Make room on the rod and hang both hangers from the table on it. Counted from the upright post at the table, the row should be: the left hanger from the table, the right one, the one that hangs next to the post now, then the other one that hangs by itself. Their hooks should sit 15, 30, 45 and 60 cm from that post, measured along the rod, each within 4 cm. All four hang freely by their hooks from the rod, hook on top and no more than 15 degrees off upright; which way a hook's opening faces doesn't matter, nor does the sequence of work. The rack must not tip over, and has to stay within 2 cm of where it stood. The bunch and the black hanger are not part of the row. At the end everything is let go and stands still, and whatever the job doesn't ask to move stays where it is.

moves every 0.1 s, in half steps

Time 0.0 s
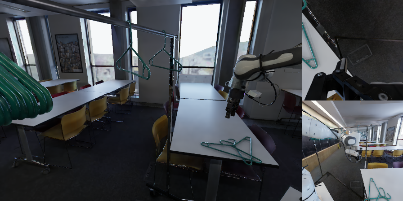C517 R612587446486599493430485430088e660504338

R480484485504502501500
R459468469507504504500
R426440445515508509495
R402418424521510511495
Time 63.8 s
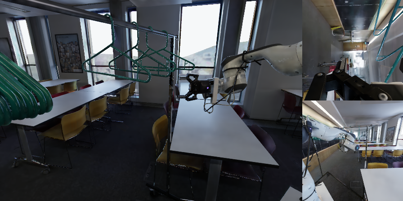C517 R533541442402501483498400504088e648505350

R496500501
hold
R499500502
R499500504
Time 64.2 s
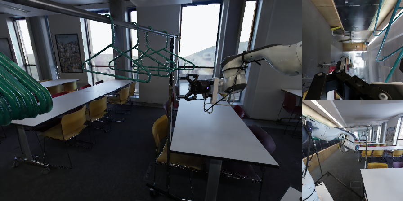C517 R533541442402501482498400504088e648505350

R499500502
hold
hold
hold
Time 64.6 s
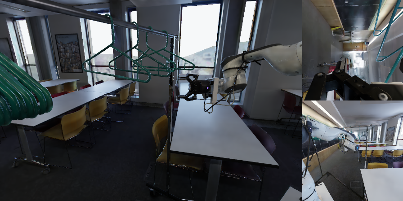C517 R533541442402501482498400504088e648505350

hold
R499500502
R499500502
hold
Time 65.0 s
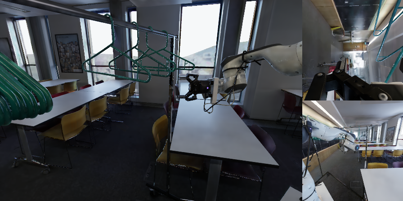C517 R533541442402501482498400504088e648505350

hold
hold
hold
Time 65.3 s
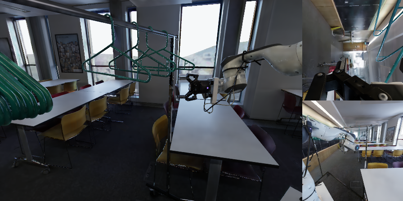C517 R533541442402501482498400504088e648505350

hold
hold
R499502502
done
